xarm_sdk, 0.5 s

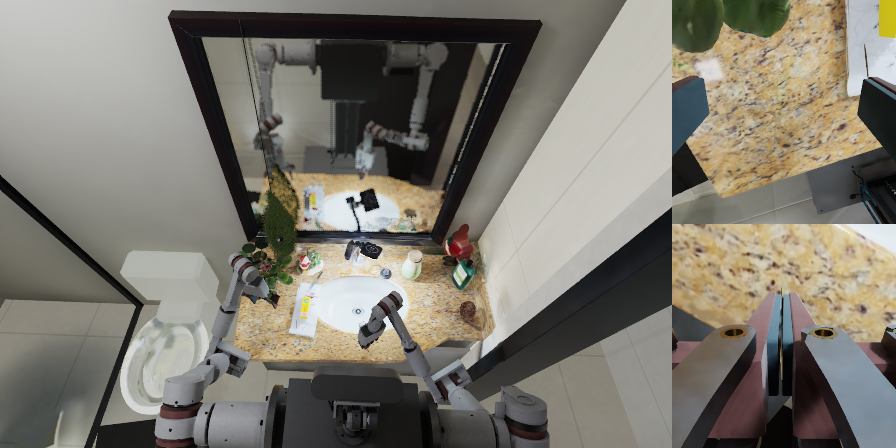R 316 -70 38, -1 5 -100, 53 -85 -5, 1. L 427 304 121, -3 -14 -99, -25 -96 14, 77. Camera -84 33 1395, 57 2 -82, 4 -100 1
right.set_servo_cartesian([315.6, -69.9, 37.7, -177.3, -0.8, 31.9])
right.set_gripper_position(13)
left.set_servo_cartesian([427.4, 303.7, 121.5, 172.0, -0.2, -14.8])
left.set_gripper_position(839)

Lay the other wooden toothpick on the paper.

right.set_servo_cartesian([345.2, 65.3, 41.7, -170.0, -1.4, 4.0])
right.set_gripper_position(0)
left.set_servo_cartesian([427.3, 303.7, 121.4, 172.0, -0.2, -14.9])
left.set_gripper_position(850)
